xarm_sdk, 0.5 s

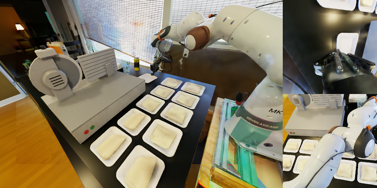R 674 -302 27, 7 46 -88, 14 87 47, 7. Camera 198 494 473, 50 -63 -59, -80 -60 -4
arm.set_servo_cartesian([673.9, -302.4, 27.5, 152.1, -0.5, 170.9])
arm.set_gripper_position(69)

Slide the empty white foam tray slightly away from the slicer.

arm.set_servo_cartesian([673.2, -300.9, 28.7, 152.2, -0.4, 170.8])
arm.set_gripper_position(64)
